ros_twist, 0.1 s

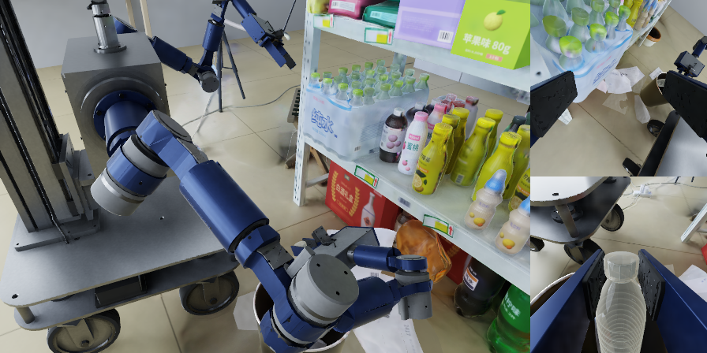R 323 -327 368, -23 80 -55, 95 30 3, 29. L 512 187 647, 35 -71 -61, -68 -64 35, 86. Camera 6 -865 998, 31 76 -56, 93 -38 0

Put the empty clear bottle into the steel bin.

right_twist: {linear: {x: -0.106, y: -0.039, z: -0.334}, angular: {x: -0.02, y: -0.04, z: 0.02}}
right_gripper: {position: 0.000}
left_twist: {linear: {x: 0.000, y: 0.000, z: 0.000}, angular: {x: 0.00, y: 0.00, z: 0.00}}
left_gripper: {position: 0.086}
